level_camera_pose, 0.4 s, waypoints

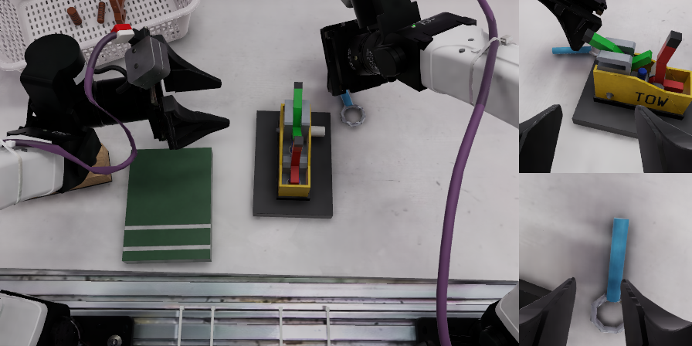R 131 639 409, -24 82 52, 95 7 32, 36. L -63 538 312, 97 7 21, 21 0 -98, 60. Camera 690, -1 93 36, 100 1 0
R533660352476582552595507532036 L484634328597507521521500402060

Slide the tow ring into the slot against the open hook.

R535659354482582554596503527036 L484635328598508521521500402060
